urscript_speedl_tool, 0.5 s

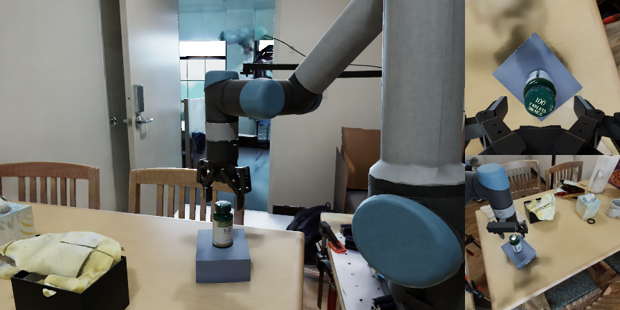R -20 280 710, 1 100 -1, 79 -2 -61, 85. Camera 443, 0 22 97, 100 -1 0

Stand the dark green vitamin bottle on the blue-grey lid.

speedl(in_tool([0.000, 0.002, -0.103, 0.00, 0.00, 0.00]), a=5)
rq_move(0)
